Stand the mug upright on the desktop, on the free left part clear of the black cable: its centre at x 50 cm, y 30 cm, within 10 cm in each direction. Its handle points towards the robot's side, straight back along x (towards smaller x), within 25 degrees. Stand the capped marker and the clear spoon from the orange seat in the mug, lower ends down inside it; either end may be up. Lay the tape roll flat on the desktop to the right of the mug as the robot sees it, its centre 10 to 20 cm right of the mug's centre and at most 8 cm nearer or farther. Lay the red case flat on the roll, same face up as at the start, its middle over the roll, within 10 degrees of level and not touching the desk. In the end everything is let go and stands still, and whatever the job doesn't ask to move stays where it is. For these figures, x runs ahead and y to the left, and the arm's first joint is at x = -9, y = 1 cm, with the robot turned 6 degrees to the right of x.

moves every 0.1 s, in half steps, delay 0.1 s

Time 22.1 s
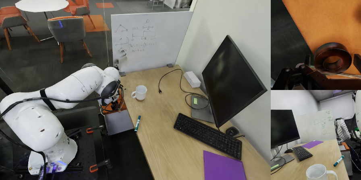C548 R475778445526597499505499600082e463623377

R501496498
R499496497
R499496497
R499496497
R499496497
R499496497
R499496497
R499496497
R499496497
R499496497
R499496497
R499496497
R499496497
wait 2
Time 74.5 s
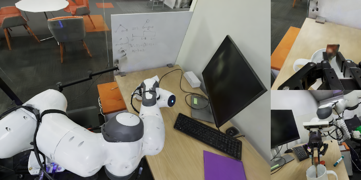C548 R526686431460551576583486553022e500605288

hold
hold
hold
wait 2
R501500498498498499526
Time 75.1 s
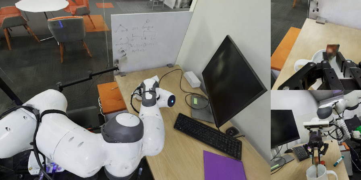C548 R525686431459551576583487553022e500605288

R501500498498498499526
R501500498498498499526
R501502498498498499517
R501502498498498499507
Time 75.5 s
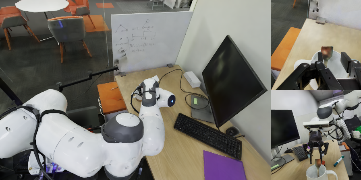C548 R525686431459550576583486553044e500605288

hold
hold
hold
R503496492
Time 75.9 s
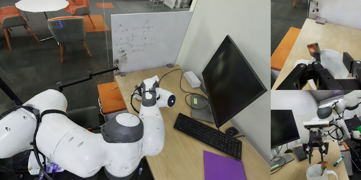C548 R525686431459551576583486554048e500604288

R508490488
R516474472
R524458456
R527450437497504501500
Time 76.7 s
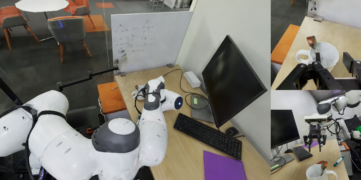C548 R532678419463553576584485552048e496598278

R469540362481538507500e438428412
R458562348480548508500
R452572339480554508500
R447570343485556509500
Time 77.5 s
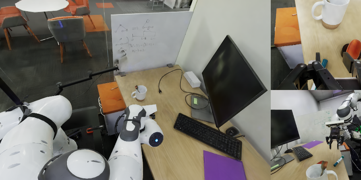C548 R524695375492562578599496513048e476587252

R467532419499542504500
R476526439501534503500
R482520455502528501500
R488512475501520498500
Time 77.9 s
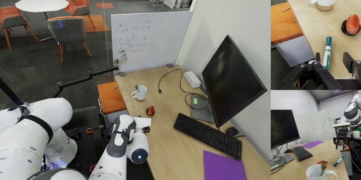C548 R520702361505563578600500494048e468588245

R494504491502516497500
R497498505504510498500
R498494511504506498500
R500494512504506498500
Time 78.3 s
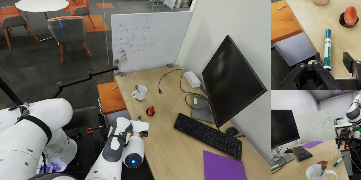C548 R518704357509564577599500488048e465588243

R501494510504506498500
R501494510504506498500
R500494512504504498500
R501496510
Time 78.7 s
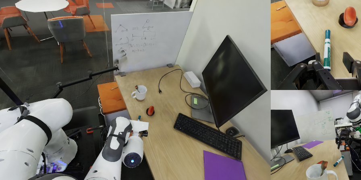C548 R518704358510563577599499487048e465589243

R501498506
R502500504
hold
hold
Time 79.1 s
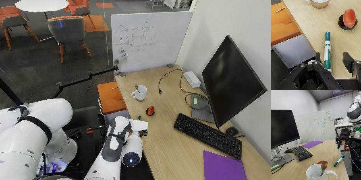C548 R518703359512562577599499486048e465590243

hold
hold
hold
R502506494500502500500
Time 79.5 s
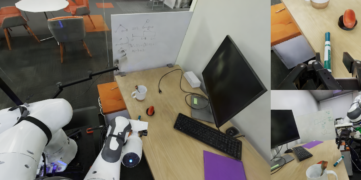C548 R518703359512562578599499486048e465590242

R499510490500506500500
R497526486502512501500
R496538488503516502500
R497550501504516501500
R500558514506512502500
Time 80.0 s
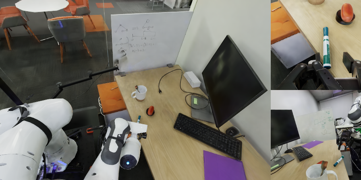C548 R518708356517563576598499479048e465595241

R505556525506508499500
R511556531
R515548532
R515542529
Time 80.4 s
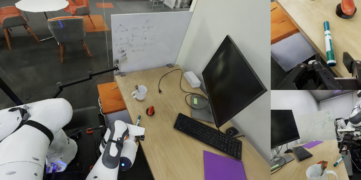C548 R517714358519561577597500475048e465603241

R513530523
R511522517
R508514510
R507510504
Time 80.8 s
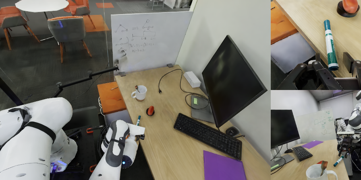C548 R518718361520560577597500475048e468608243

R505508503
R503506502
R502504504
R502504504
R502504504
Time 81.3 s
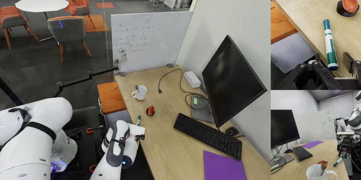C548 R519719361520560577597500475048e469609243

R503504502
hold
hold
hold
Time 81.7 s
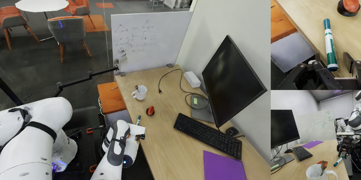C548 R519720362519561577597499476048e470609244

hold
hold
R500498500501502503460
R500498500501502503460
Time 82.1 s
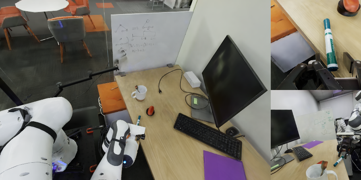C548 R519720362519561577597499476045e470609244

R500498500502500501460
R500498500500500500466
R500498500500500500475
R500498500500500500482
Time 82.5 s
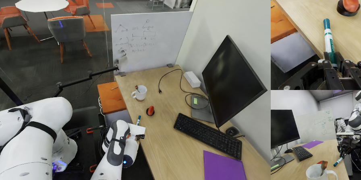C548 R519720362520561577597500476018e470609244

R500498500500500500482
R500498500500500500482
R498490499
R498482499
R500458500
R500434500499498502490
R498404503493490503490
R493386503485480505490
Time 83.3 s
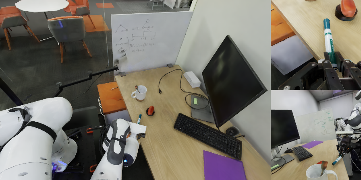C548 R521715363520559578597500475018e470605244

R494372520470462506490
R493368536455448506490
R495370559437434504490
R497376577423428500490
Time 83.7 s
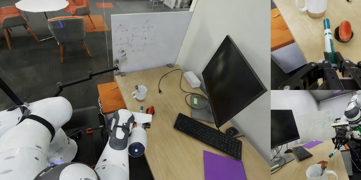C548 R524694372506565576600498494018e473581256

R504380584412430492490
R518378586406436483490
R527372587408444473490
R532362590413448465490
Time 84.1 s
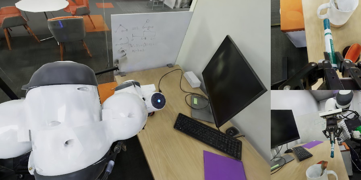C548 R523677390486589544595499531018e474551288

R533364591418450458490
R533370591423452454490
R531388595428456450490
R526406599433460449490
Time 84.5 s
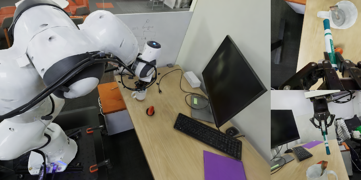C548 R525658408503600504582495557018e464539317

R523442585446468455490
R519472573456476461490
R519506551467484474490
R519528536475490484490
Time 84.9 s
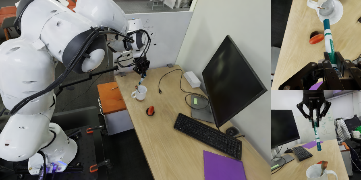C548 R526649420528595484571491570018e462539330

R518544524479494491490
R515552517482498495490
R511552512485498497490
R508548510487500498490
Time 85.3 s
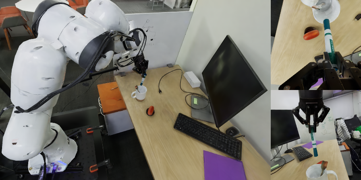C548 R527655425537590477567491573018e466545337

R505536503490500501490
R504524501492500502490
R505512496492500502490
R504504493492500502490
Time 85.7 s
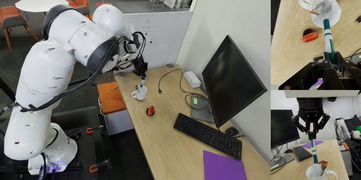C548 R528660427538589476567491574018e468548340

R503502492493500503490
R501502491493500503490
R501502491493500503490
R500502493493500503490
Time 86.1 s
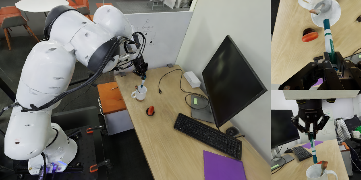C548 R528660427538589475567492574018e469549341

R499502497495500504490
hold
hold
hold
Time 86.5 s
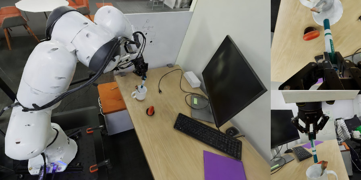C548 R528660426538588473567494574018e469550342

R497500498
R497498498
R497498498
hold
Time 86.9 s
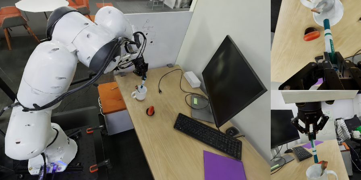C548 R528661426537589473567495574018e469550342

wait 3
R500506500
R500516500498500499490
R499540502497498498490
R499564504
R501586506496498495490
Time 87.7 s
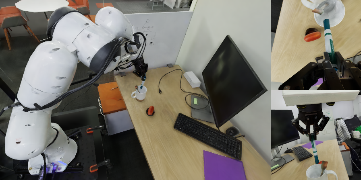C548 R528662426536589472567496574018e470551342

R506598509497500493490
R508598513
R508594517
R508582520507500497490
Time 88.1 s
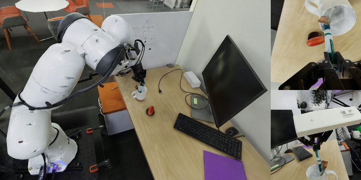C548 R527675424537587468567499574018e473556346

R510572521508500496490
R510558521508500496490
R508550520508500496490
R507538519508500496490
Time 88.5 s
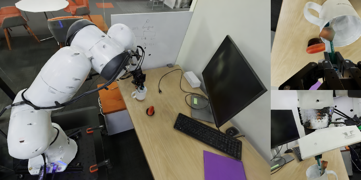C548 R527685424536587467567500574018e476562349

R507528519508500496490
R507520519508500496490
R507514519508500496490
R507512519508500496490
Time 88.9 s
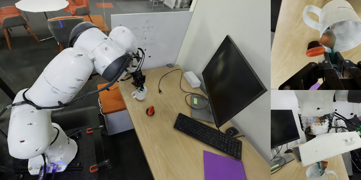C548 R527687424536587467567500574018e477563350

R506512516508500496490
R505512515508498496490
R504512512506498494490
R502508508
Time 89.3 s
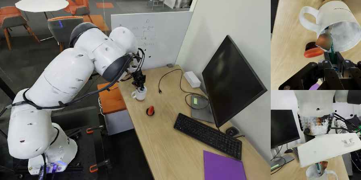C548 R528688426537588469567498574018e477564350

R499504502
hold
hold
R499496497
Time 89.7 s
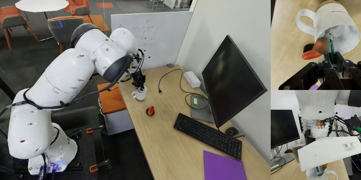C548 R528689427539587471567496575018e477564350

R499496497
R499496497
R499496497
R499496497
R499496497
R499496497
R499496497
R499496497
R499496497
R499496497
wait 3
R501502498501502503526
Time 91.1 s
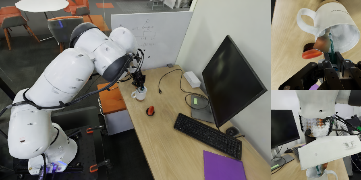C548 R528688427539587471566495575018e477564350

R501502498501502503526
R501502498501502503526
R498502499501500503517
R496502502501500503508
